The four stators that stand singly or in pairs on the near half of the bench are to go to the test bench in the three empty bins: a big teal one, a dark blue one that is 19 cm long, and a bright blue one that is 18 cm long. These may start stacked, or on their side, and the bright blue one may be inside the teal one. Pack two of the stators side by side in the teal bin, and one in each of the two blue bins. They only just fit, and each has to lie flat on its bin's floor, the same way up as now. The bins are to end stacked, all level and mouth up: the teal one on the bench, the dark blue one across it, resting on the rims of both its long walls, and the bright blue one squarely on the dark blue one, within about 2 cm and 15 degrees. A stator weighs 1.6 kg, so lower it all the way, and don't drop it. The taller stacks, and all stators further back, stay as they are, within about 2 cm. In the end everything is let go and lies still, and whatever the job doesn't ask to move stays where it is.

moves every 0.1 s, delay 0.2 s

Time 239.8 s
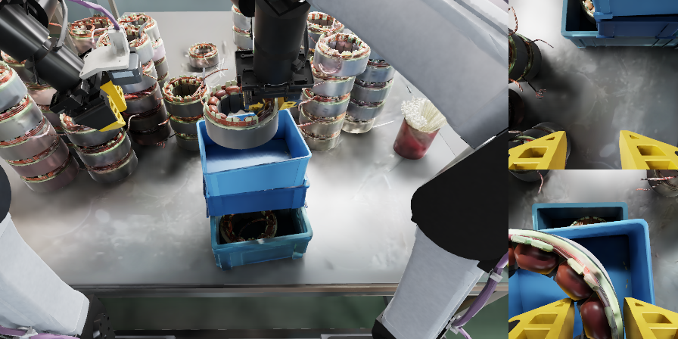C547 R506569349497592539600500509028 L443573350541589518517512402032

R500503498503499503490
R500503498503499503490
R501502497503499503490
R502500496503499503490
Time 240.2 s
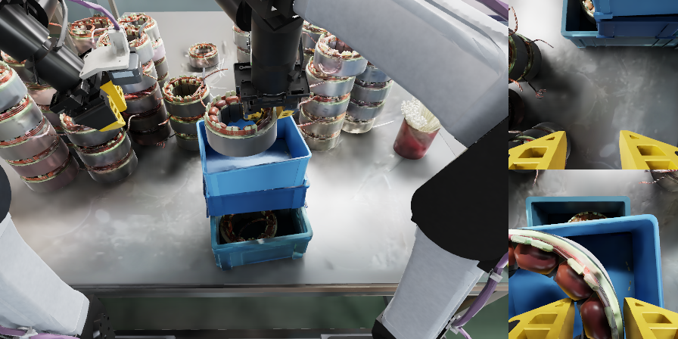C547 R505573349498593536600499509028 L443573350541589518517512402032

R503499496504499503490
R503498495504499503490
R504497495504500503490
R504495495505500504490
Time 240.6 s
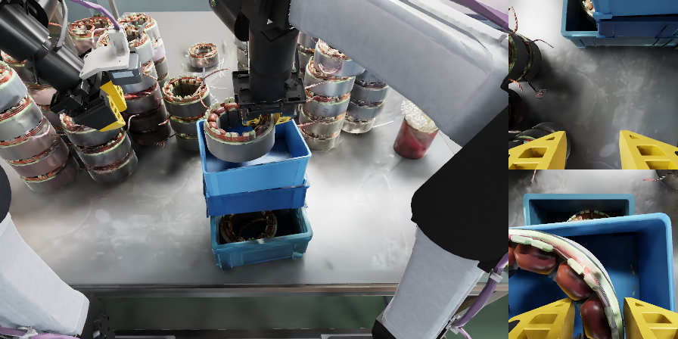C547 R505577350498594535599498510028 L443573350541589518517512402032

R504495494505500504490
R505496494505500504490
R505497494504500504490
R504496494504500503490
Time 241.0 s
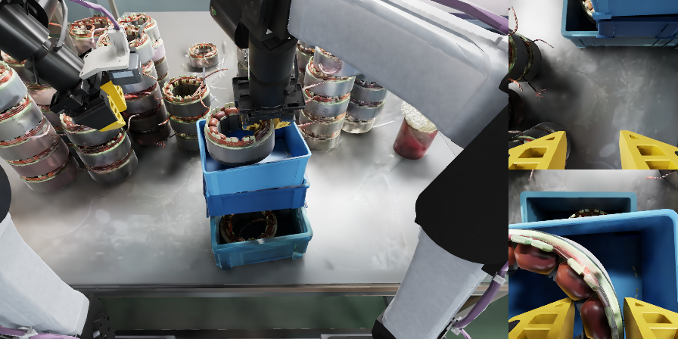C547 R504579350498593535599498510028 L443573350541589518517512402032

R505496494504500503490
R505497494504500503490
R505498493504500503490
R505498493504500503490
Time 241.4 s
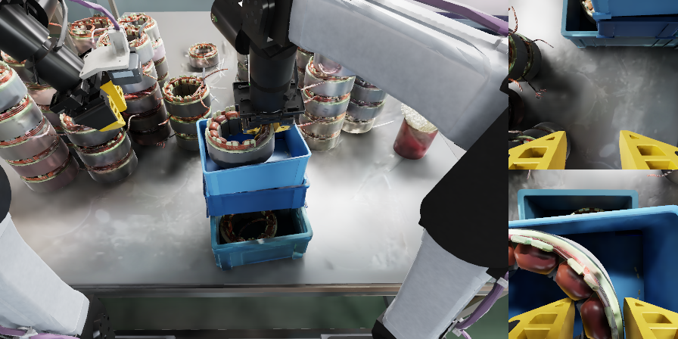C547 R505581349498594535599498510028 L443573350541589518518512402032

R505498493504500503490
R505497493505500504490
R505497494505500504490
R505498494505500504490
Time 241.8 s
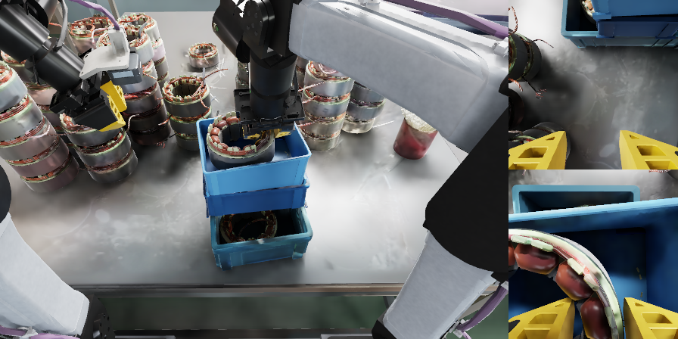C547 R505584349498594535599498510028 L443573350541589518518512402032

R504497495504500503490
R504498495504500503490
R504499495504500503490
R504500495504500503490
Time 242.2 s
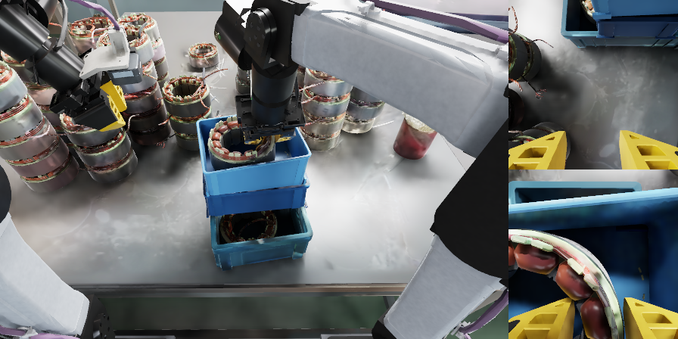C547 R505586349498593535599498510028 L443573350541589518518512402032

R504500495504500503490
R504499495504500503490
R504498495505500504490
R504500495504500503490
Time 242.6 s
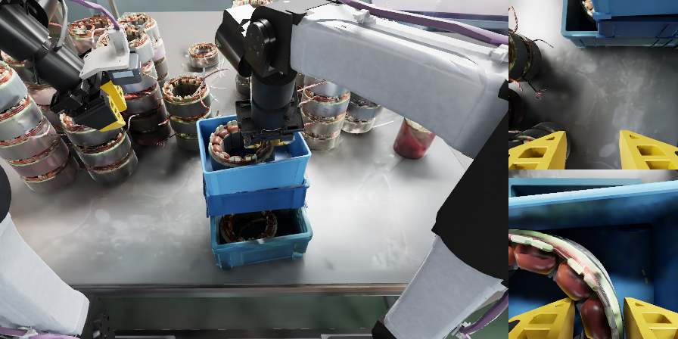C547 R505588349498593536599499510028 L443573350541589518518512402032

R505502494503500502490
R505504494
R505506493
R506508493
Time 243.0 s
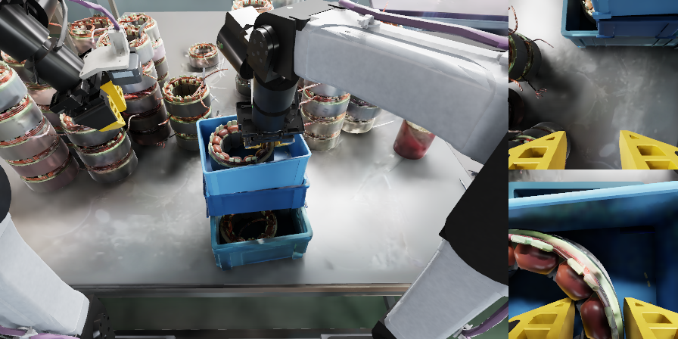C547 R505589349496593538599500510028 L443573350541589518518512402032

R506510492
R506510493
R506509493
R506509493
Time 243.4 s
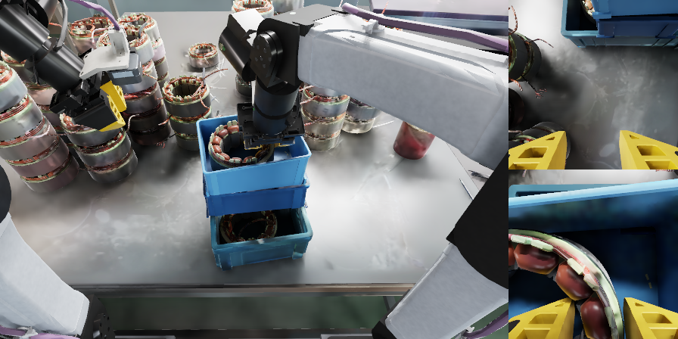C547 R505589349495592540599501510028 L443573350541589518518512402032

R506509492
R506509493
R506509492
R506509493
R500500500500500500490
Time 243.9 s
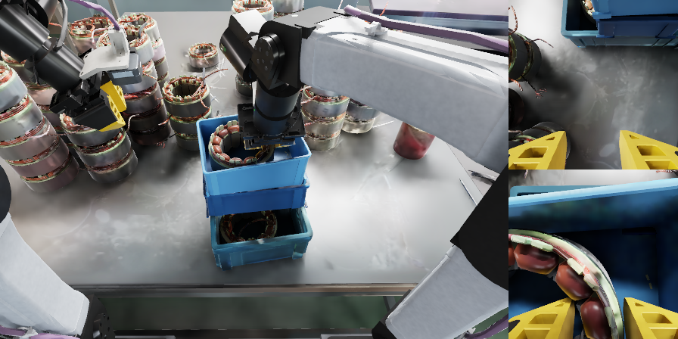C547 R505589349494591541599502510028 L443573350541589518518512402032

R500500500500500500490
hold
hold
R500500500500500500514
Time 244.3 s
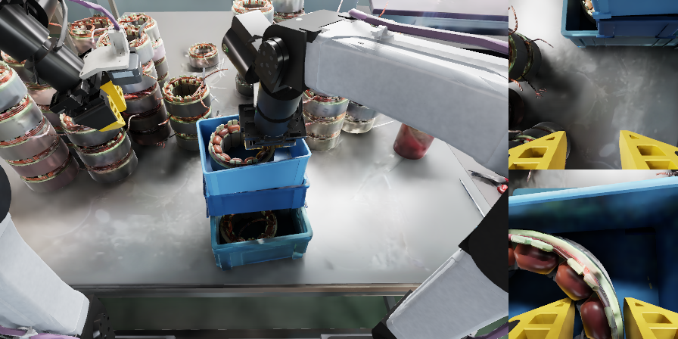C547 R505589349493590542599503510028 L443573350541589518518512402032

R500500500500500500510
R500500500500500500509
R507514493494500494500
R509528491489500490500
R510531489488500490500
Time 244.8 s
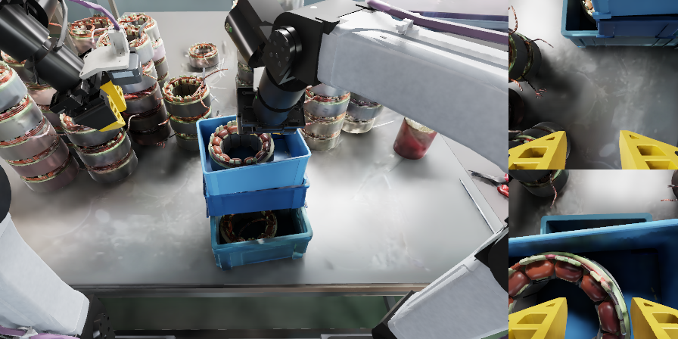C547 R502581351485584551599511511038 L443573350541589518518512402032

R510529489488500490500
R510524489490500491500
R510511488491500493500
R509503490492500494500
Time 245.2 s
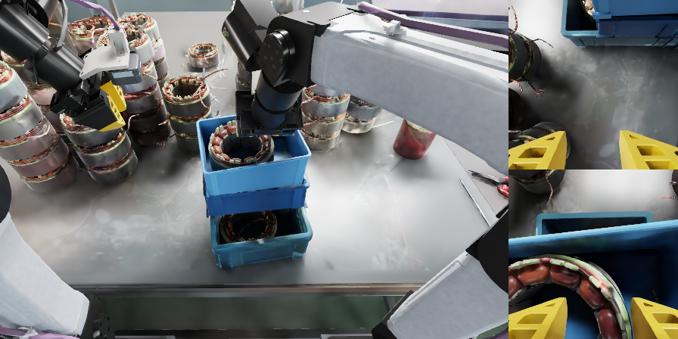C547 R502584352487586550599509511038 L443573350541589518518512402032

R509493491492500494500
R509484492494500495500
R511478492496500497500
R512474494
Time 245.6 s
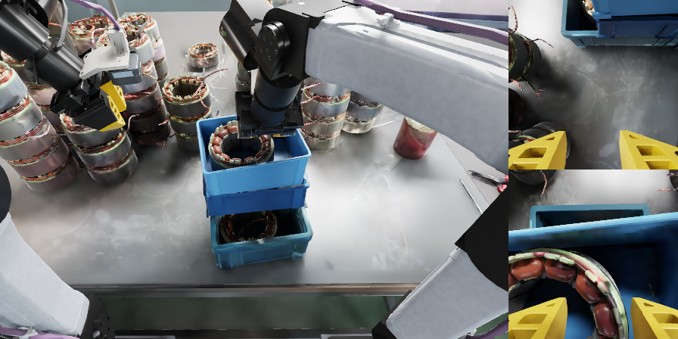C547 R503584351490589545599506510038 L443573350541589518518512402032

R525475490
R537475487
R557473482
R568464476
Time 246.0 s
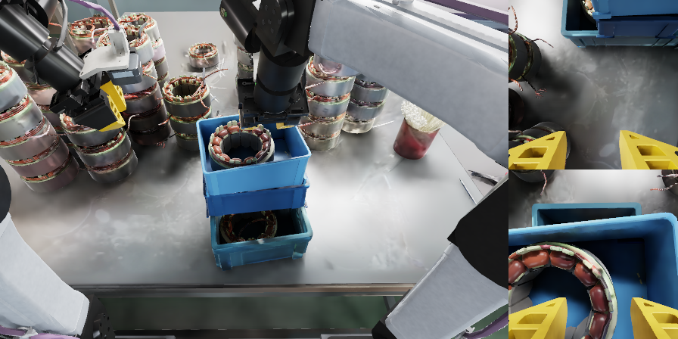C547 R506579350492590542599504510038 L443573350541589518518512402032

R576466469503497501500
R577477465501496500500
R573486465499494499500
R567488468498493499500
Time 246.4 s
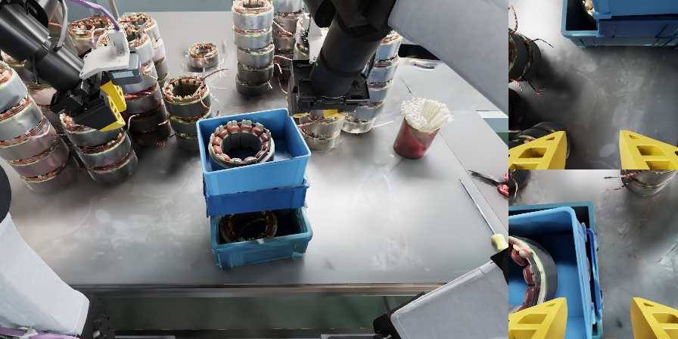C547 R527569346493589544600505505038 L443573350541589518518512402032

R556487470499491499500
R548485471500490500500
R535483474501489500500
R528480478503490501500
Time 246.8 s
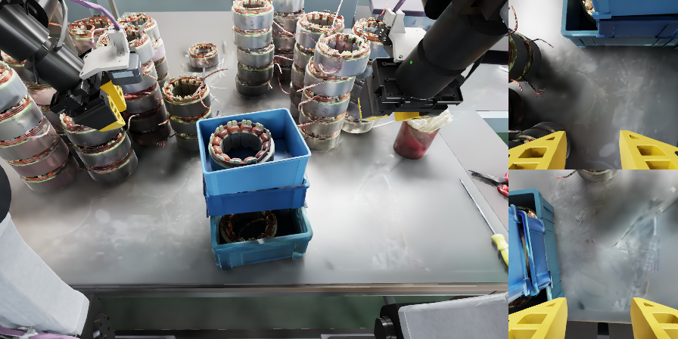C547 R552567339496591542600504501038 L443573350541589518518512402032

R516481482503490501500
R511485485503491501500
R502490489502492501500
R498493492501494501500
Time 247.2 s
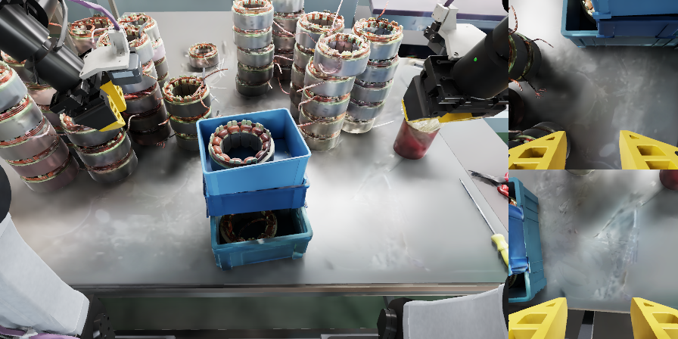C547 R564563334495591542600504505038 L443573350541589518518512402032

R496494495502496501500
R496493496502497501500
R497493497502498501500
R497493496502498501500
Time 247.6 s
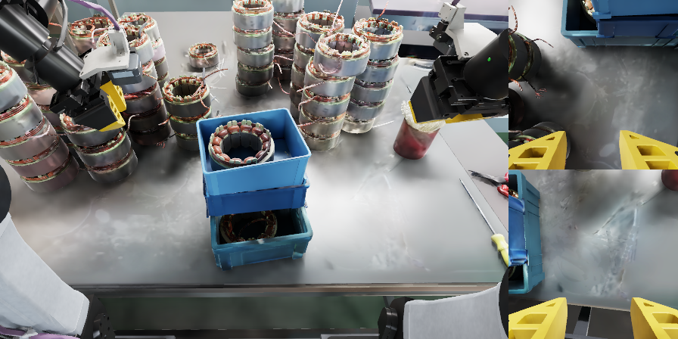C547 R564563332493591541600504508038 L443573350541589518518512402032

R498494497
R499496497
R499497498
R500498498
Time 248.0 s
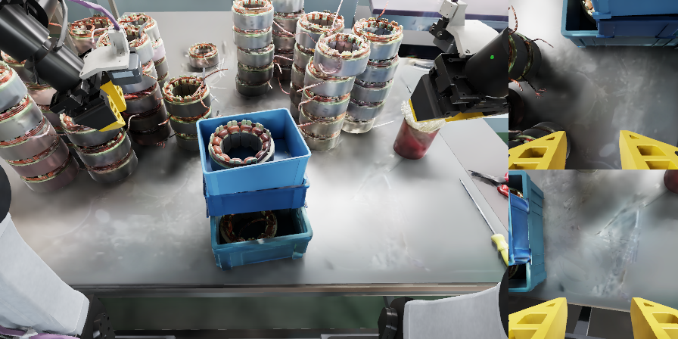C547 R564562332491590542599505510038 L443573350541589518518512402032

R500498499
R500498499
R500498499
R500498499
R500498499
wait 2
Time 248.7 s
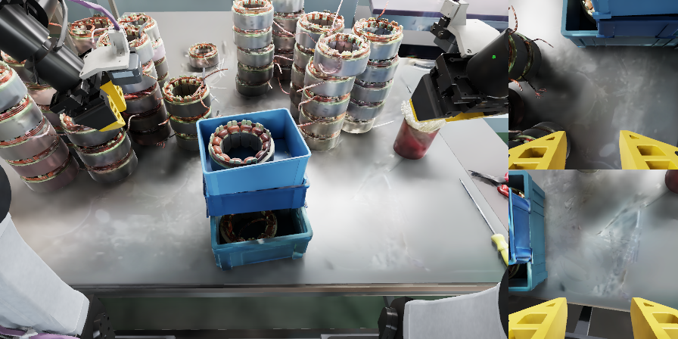C547 R563562331491590542599505511038 L443573350541589518518512402032

hold
hold
hold
hold
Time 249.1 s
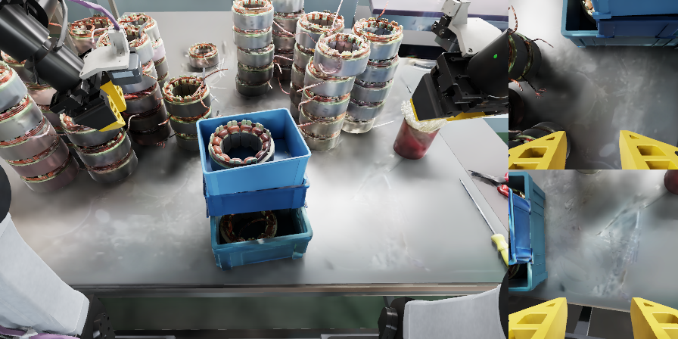C547 R563561331491590543599505511038 L443573350541589518518512402032

hold
hold
hold
hold
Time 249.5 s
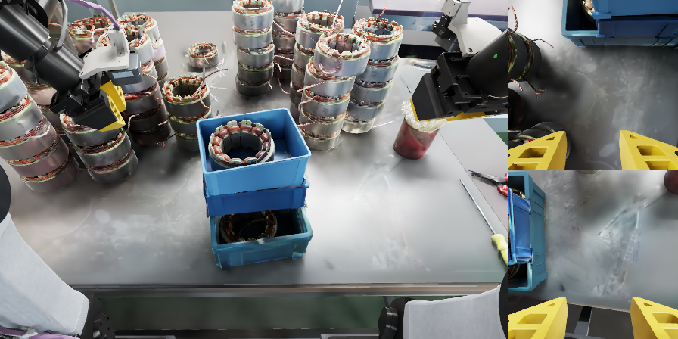C547 R563561331491590543599505511038 L443573350541589518518512402032

hold
hold
hold
hold
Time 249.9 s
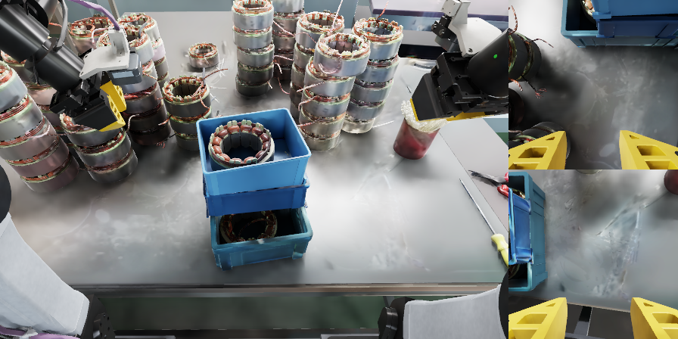C547 R563561331491590543599505511038 L443573350541589518518512402032

hold
hold
hold
hold
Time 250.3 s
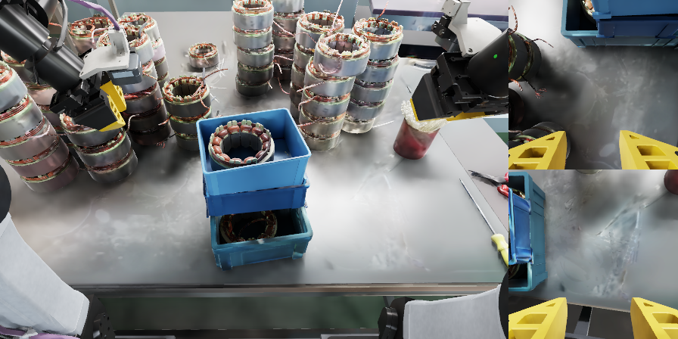C547 R563561331491590543599505511038 L443573350541589518518512402032

done
